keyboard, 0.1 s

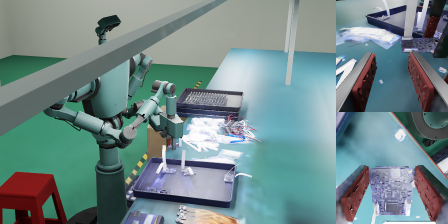R 15 790 1701, 1 100 0, -50 1 87, 40. L 38 772 1796, 48 29 -82, -86 0 -51, 28. Camera 852, 0 34 94, 100 0 0

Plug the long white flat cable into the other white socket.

R> x40 L> d4 f1 w7 i4 j3
